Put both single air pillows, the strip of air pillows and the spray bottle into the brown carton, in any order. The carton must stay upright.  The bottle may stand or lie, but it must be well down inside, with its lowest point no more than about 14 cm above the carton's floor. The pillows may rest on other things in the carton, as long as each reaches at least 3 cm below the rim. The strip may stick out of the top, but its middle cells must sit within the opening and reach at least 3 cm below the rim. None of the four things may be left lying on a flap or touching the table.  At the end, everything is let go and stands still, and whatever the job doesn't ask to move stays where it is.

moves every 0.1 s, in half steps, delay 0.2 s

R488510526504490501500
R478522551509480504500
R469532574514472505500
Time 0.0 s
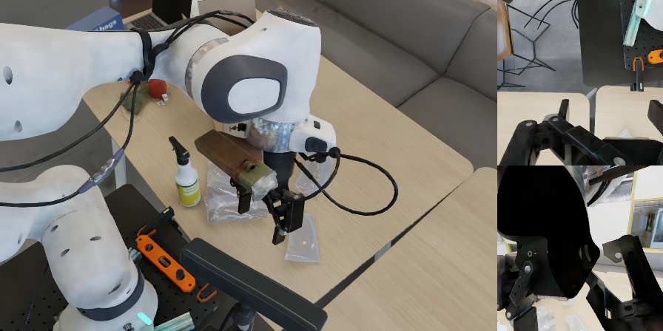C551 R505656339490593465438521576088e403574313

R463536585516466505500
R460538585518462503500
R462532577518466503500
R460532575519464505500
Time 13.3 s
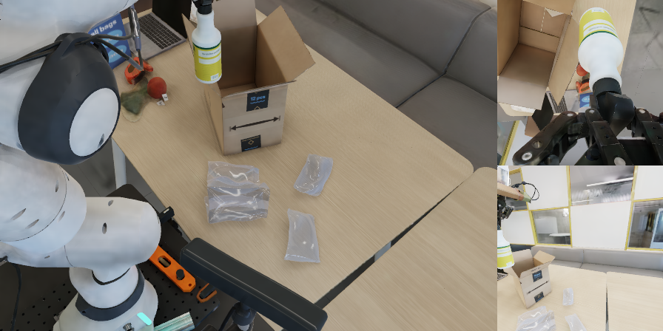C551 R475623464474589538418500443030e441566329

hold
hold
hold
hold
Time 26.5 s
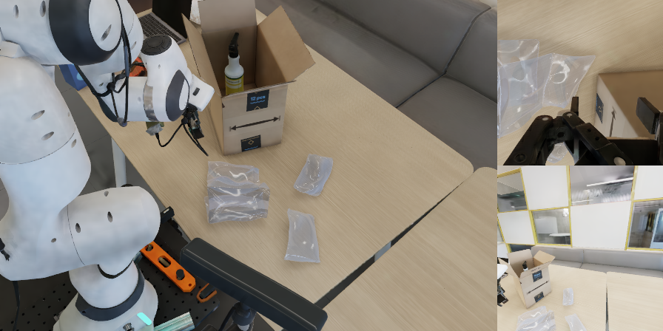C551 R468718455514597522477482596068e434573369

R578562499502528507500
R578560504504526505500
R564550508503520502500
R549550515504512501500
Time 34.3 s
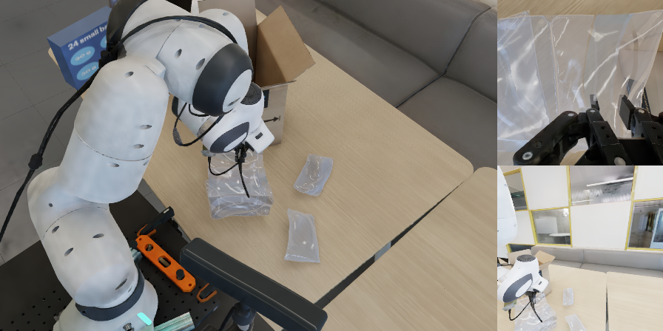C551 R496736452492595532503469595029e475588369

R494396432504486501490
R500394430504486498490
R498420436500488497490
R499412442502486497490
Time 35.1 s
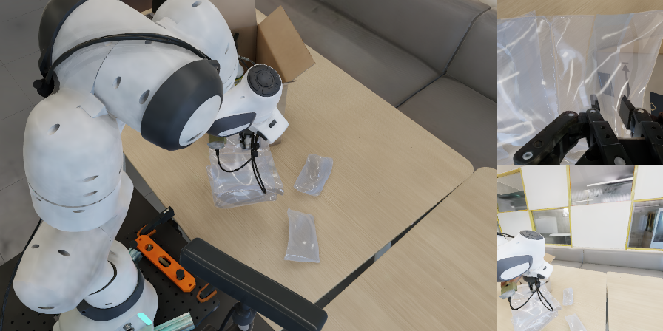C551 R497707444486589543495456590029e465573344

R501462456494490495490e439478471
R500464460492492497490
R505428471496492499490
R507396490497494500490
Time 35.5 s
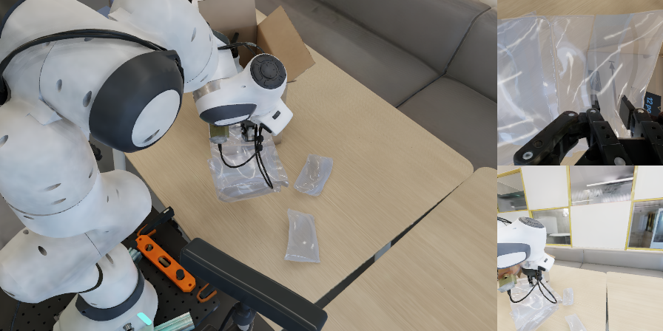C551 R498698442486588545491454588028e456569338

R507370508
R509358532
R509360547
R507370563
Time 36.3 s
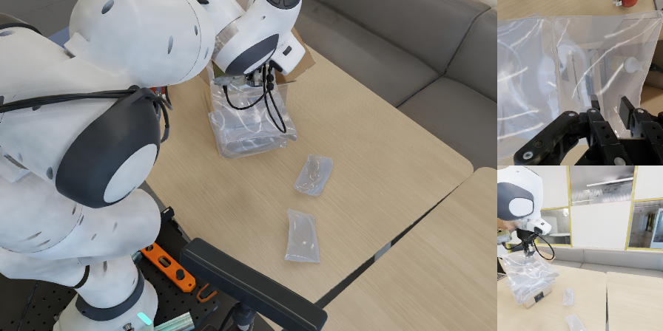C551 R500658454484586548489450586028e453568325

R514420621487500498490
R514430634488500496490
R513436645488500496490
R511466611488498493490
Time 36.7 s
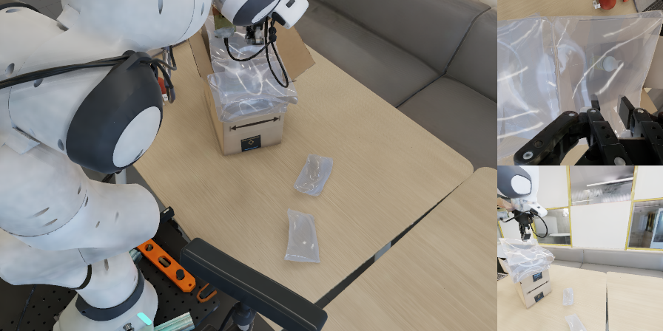C551 R500641469482586548491450586028e450568336

R512492574489496492490
R510514540489496492490
R509518517492494497490
R507512508496494499490
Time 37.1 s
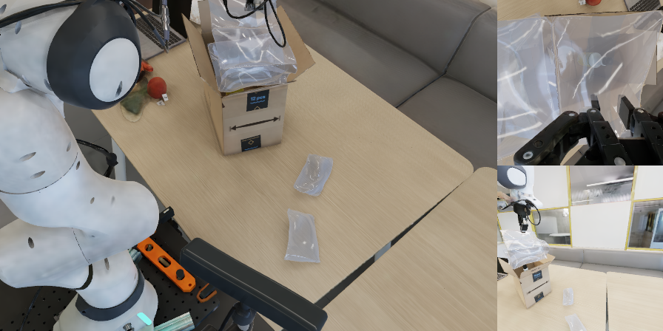C551 R500635481485588546491453588028e444568350

R505508504497494500490
R504508505
R501508506
R502508504
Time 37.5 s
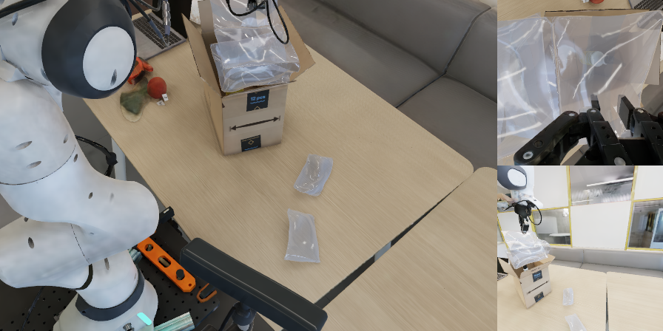C551 R501636482484588544489454588028e442569355

R502506501
hold
hold
hold
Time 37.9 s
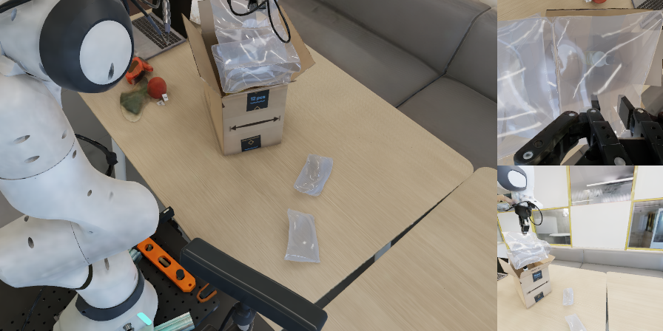C551 R502637483485589543488455589028e442569356

R497496500
R496498499
R496498499
R496498499
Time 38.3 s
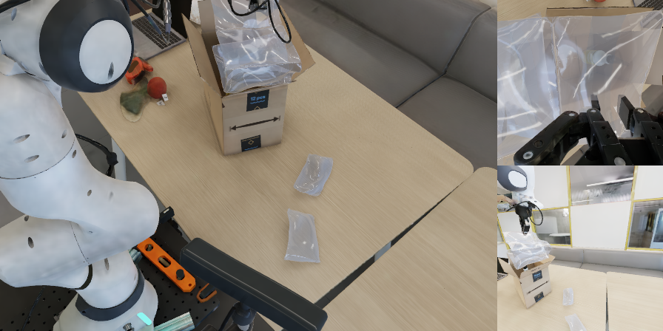C551 R502637483485589543488455589028e442569357

hold
hold
hold
hold
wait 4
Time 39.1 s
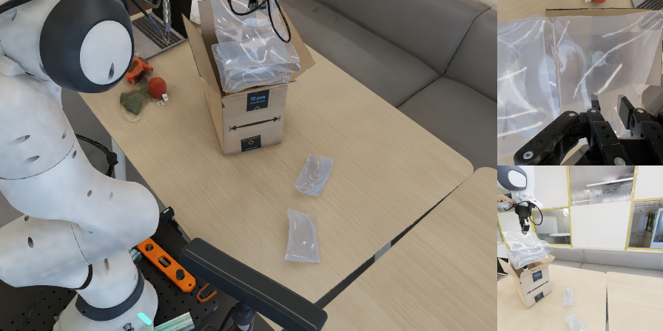C551 R502637483485589543488455588028e441569357

R498504499
R498504499
R498510529
R498514559
R501518584
R512520577495500494490
R517532586494500491490
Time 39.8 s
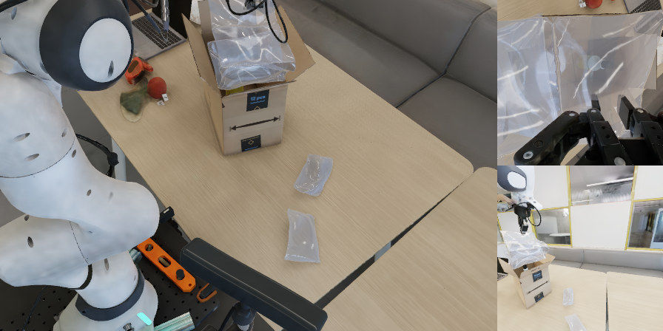C551 R499637487481587545490452587027e440570360

R520538593494500491490
R521542601496500492490
R521534581496500492490
R521540581496500492490
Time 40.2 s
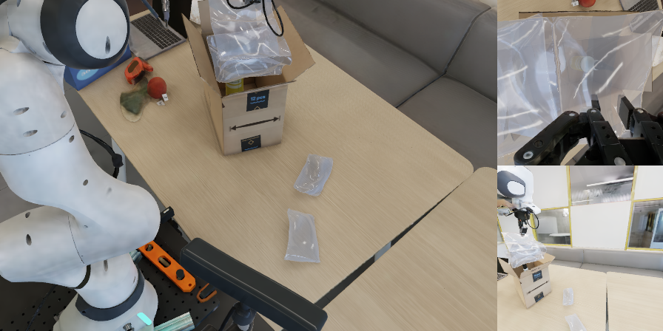C551 R499641498481587545490453588027e438575372

R517546583496500492490e494568594
R515550589498498493490e500574596
R514540574498498493490
R514552568498498493490
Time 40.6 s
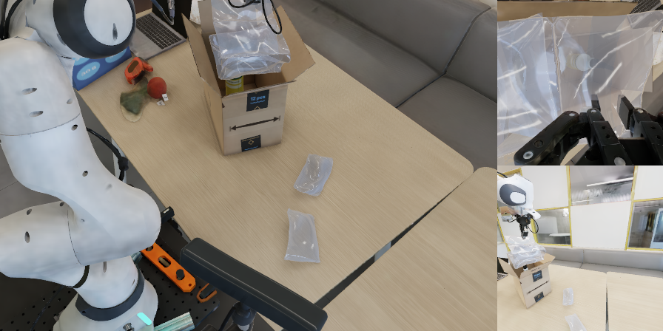C551 R499648508482588544491454588027e437582383

R510560566498498493490
R506568568499498494490
R508552556500500493490
R508556556500500493490
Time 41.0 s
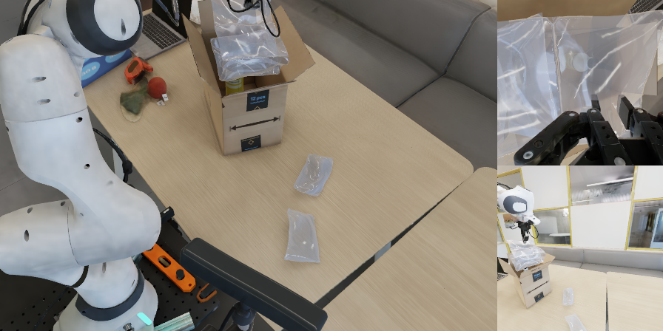C551 R499657515482589543490455589027e437589391

R506560558503500492490
R506570562503500492490
R508556552503500492490
R508562552504500491490
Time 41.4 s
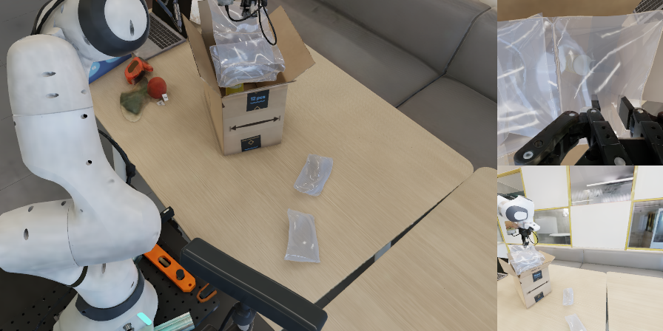C551 R497668520481589542490456589027e438595397

R507564550504500491490
R504572554504500491490
R505556546503500492490e495556536
R509564542503500492490e496558535
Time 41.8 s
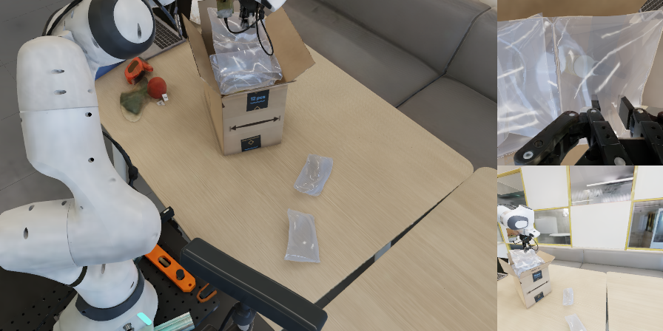C551 R496679524481589541490456589027e438601401

R511568538504500491490
R511578536504500491490
R510562533504498491490
R510566530504498491490
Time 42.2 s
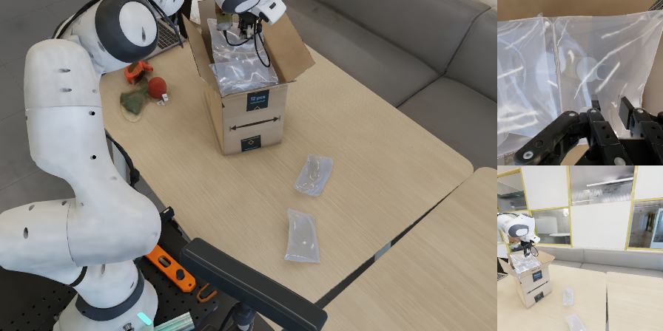C551 R495689527481589541491456590027e438607405

R509568527504498491490
R511576526504500491490
R512560524504500491490
R510564523506500492490
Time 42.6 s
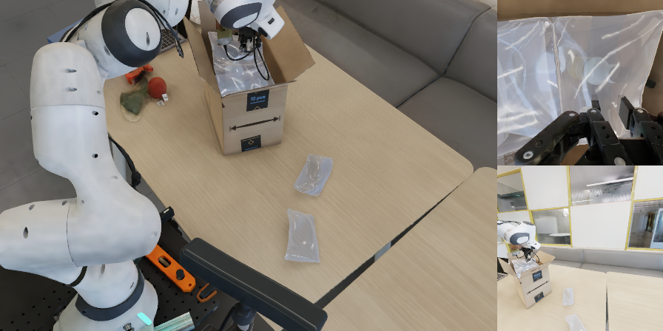C551 R495702528481589541490457590027e438613408

R510568523506498492490
R510578523505498494490
R511562521503498492490
R513566522503500492490e500560520
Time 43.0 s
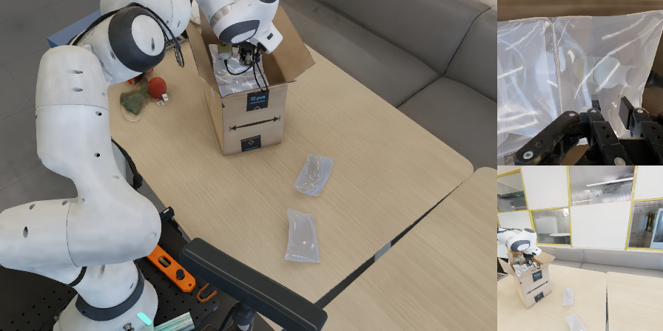C551 R495714527481589541490457590027e439618410

R511570526504500491490
R511576526504498491490
R512564524503498490490
R512558527500498490490
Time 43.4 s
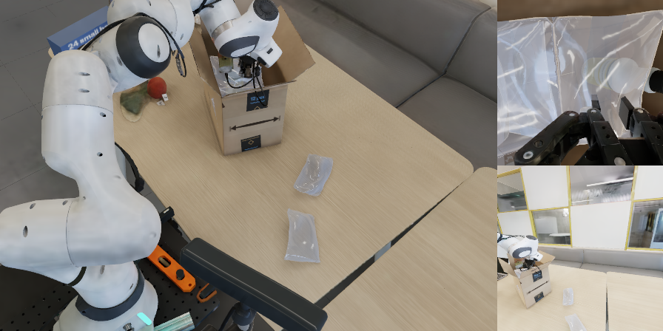C551 R495726527481589541491457590027e440624412

R511548528500498490490
R511540531500498493490
R510534530500500493490
R510528530500500493490
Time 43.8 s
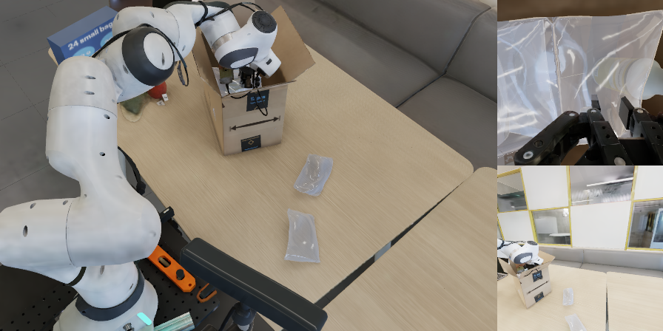C551 R495735527482590539489459590027e441631413

R508522529499502494490
R507518528499502494490
R505514526499502494490
R505514524495500494490
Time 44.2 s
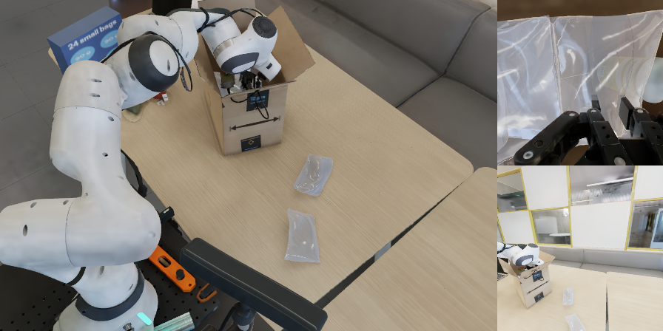C551 R496739528482591538489460591027e442635414

R503514522489500494490
R504512518488500493490
R507508518488500493490
R508504516490500493540
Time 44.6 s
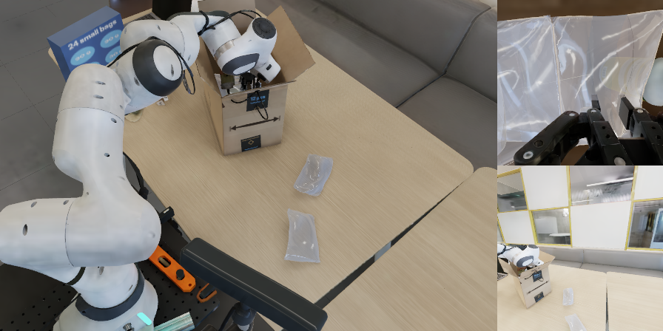C551 R496742529481592536489462592027e443639414

R506500515493498492540
R506498515496498492540
R505498514496500492540
R506496512496500492540
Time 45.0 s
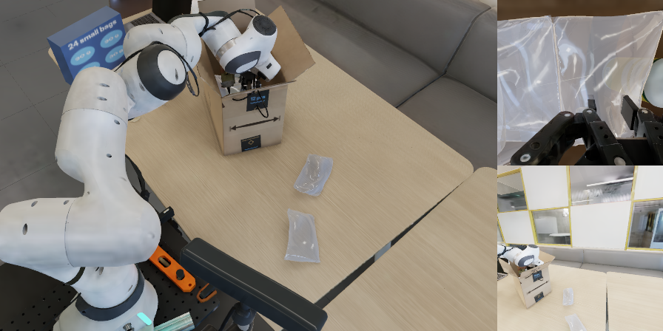C551 R496743529481592533489464593044e445642414

R504496511496500495535
R501498508498500496526
R501500506500500497517
R502500501500500497508
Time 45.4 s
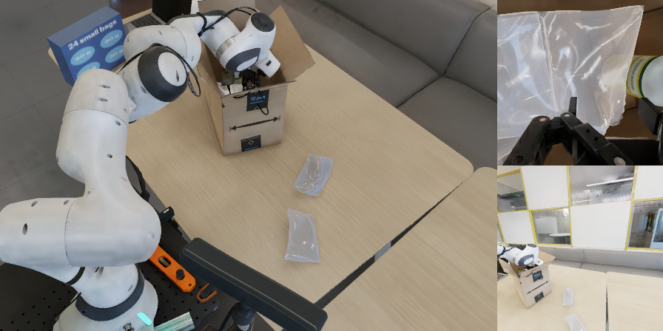C551 R496742530484593532488466593080e445643414

hold
hold
hold
hold
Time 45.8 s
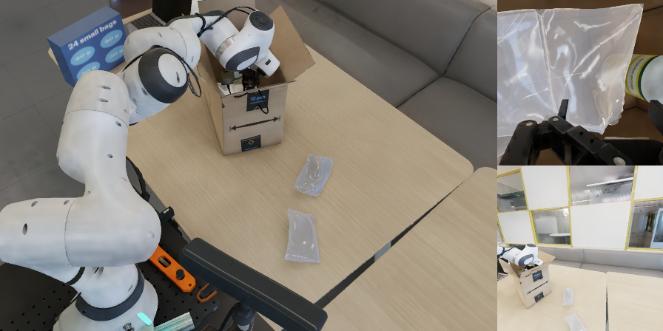C551 R497743531484594531487467593088e445643414

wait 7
R508456483
R514412468
R518372456
R514348445
R512344428500490503500
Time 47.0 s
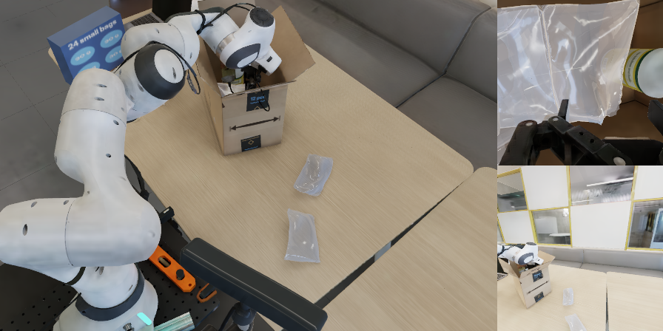C551 R500735529488594532488467594088e443637414

R510352417500484500500
R515368404499472492500
R517380398499462484500
R517386395497456480500e449390451
